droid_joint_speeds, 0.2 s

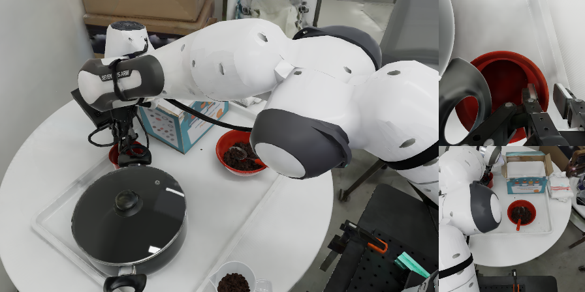R joints 11 61 -19 -64 36 126 87, 798 39 69, 13 24 -96, 96 -27 7, 26. Camera 221 381 749, 39 -54 -74, -81 -58 0

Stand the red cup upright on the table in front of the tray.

[0.00, -0.02, 0.00, -0.03, 0.00, 0.01, -0.01, 0.71]
